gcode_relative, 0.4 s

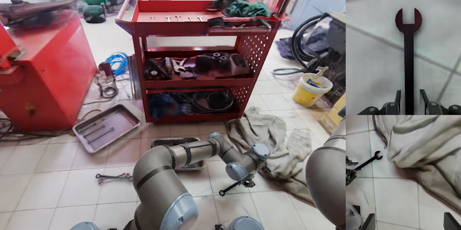R 223 -717 271, 0 38 -93, 0 -93 -38, 88. L 262 -397 35, -1 1 -100, -89 -45 0, 28. Camera -106 -15 959, 69 -3 -73, -3 -100 1

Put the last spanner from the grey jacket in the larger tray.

T2 G91 G1 X1.0 Y-2.2 Z-5.1 A0.0 B0.0 C0.0 S27.3
